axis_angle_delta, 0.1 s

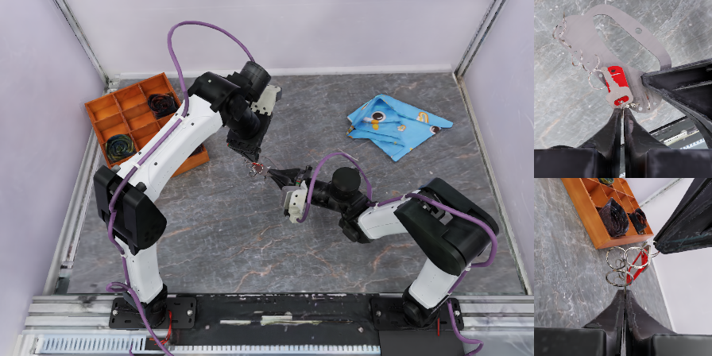R 293 23 153, 33 94 -1, 62 -21 76, 2. L 314 62 204, 23 -26 -94, -43 -89 14, 2. Camera -164 2 955, 49 4 -87, 1 -100 -4

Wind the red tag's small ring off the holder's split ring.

right position: 0.2 -0.2 -0.8; rotation: -0.29 0.75 -0.60 3.2; gripper: 0.0
left position: 0.1 -0.2 -0.6; rotation: 0.80 -0.60 -0.02 1.1; gripper: 0.0
